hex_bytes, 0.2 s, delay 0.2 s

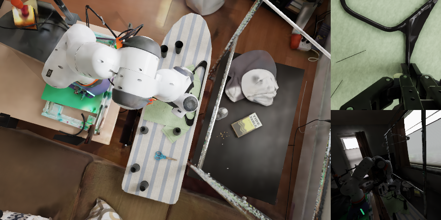R 96 1276 264, -4 96 26, 99 0 17, 6. Camera 1425, 0 99 16, 100 0 0

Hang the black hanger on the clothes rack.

8747A3639800800800FEC
